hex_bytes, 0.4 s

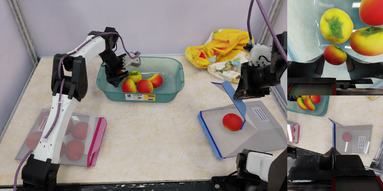R 292 527 549, -30 74 60, 95 23 19, 4. L -124 717 857, 38 90 20, 10 18 -98, 69. Camera 750, 0 69 72, 100 0 0

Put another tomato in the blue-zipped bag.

800800800800800800FFF8DA85560D7F17FA81AA93
